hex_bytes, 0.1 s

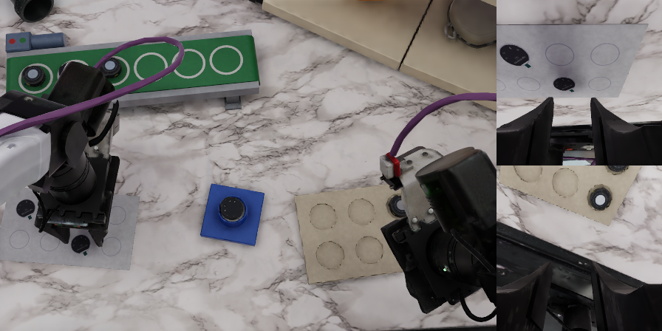R 219 737 143, -16 95 28, 87 0 50, 43. L -206 818 214, -1 100 -3, 100 1 -8, 37. Camera 853, 1 94 35, 100 -1 0

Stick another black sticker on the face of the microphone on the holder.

8008008008008008007DA7F47EE817800800800933
